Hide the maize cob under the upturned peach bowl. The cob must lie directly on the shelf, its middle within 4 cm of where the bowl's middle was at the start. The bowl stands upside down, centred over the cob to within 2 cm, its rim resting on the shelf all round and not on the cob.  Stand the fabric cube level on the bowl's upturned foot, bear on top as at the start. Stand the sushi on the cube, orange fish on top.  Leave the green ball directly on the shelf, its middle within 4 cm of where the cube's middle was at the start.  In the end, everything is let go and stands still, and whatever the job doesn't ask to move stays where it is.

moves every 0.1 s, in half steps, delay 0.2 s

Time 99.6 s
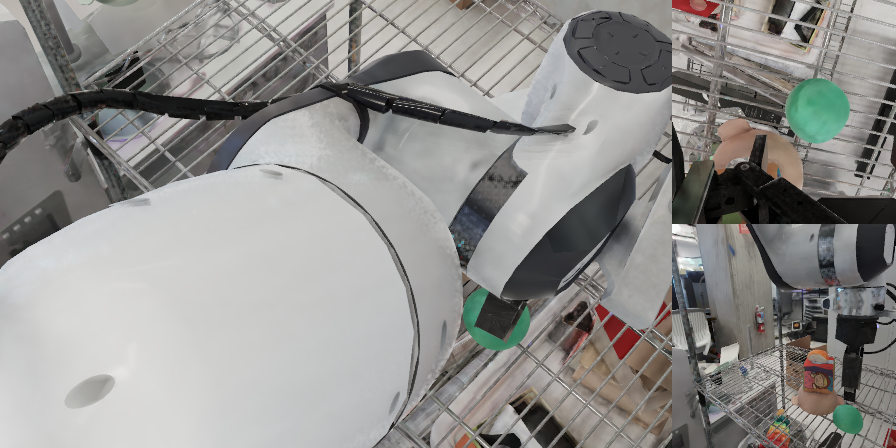C562 R543681329500600500451500413089e466559256

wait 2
R500518498
R500534498
R500560498
R504576502
R506574506
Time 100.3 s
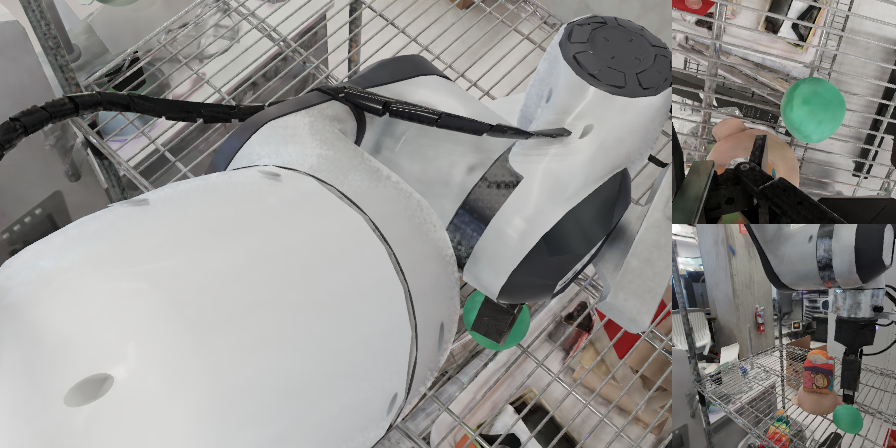C562 R542683328500600500451500413089e467560257

R509572510
R511564513
R513556515
R515550515
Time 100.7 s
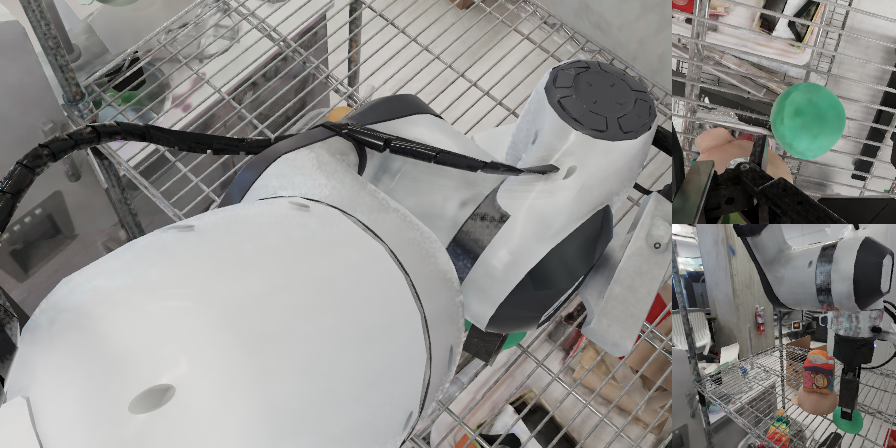C562 R541691327499600500451499413089e468563257

R517538515
R519534517
R521532517
R521534517
